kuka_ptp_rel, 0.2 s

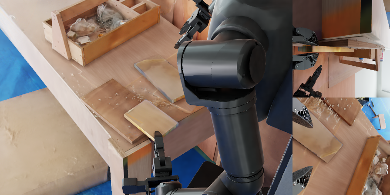R joints 10 -9 -10 -132 45 72 70, 380 -327 150, 54 18 -82, 30 -96 -2, 92. L joints 19 8 -5 -69 59 33 -57, 251 24 25, 62 -79 0, 0 0 100, 16. Camera -168 754 1037, 38 -60 -70, -84 -54 0

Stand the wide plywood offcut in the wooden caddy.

L: PTP_REL {A1 0.79, A2 -0.07, A3 -0.29, A4 -2.80, A5 -0.04, A6 0.03, A7 1.96}
L: GRIP(0.0)
